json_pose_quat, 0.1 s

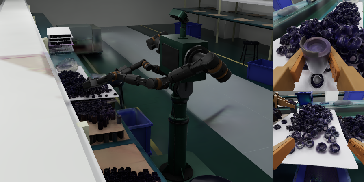R 352 -424 86, 93 1 -36, 0 -100 -3, 72. L 571 -294 89, 43 -78 -45, -89 -44 -8, 26. Camera 949 1737 802, -32 -88 -34, -94 35 0
{"right": {"position": [0.352, -0.424, 0.086], "rotation": [0.010, -0.826, 0.009, -0.564], "gripper": 0.072}, "left": {"position": [0.571, -0.294, 0.089], "rotation": [0.246, 0.711, -0.468, 0.463], "gripper": 0.026}}

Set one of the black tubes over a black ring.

{"right": {"rotation": [0.011, -0.826, 0.008, -0.563]}, "left": {"position": [0.572, -0.292, 0.085], "rotation": [0.249, 0.713, -0.467, 0.460], "gripper": 0.000}}
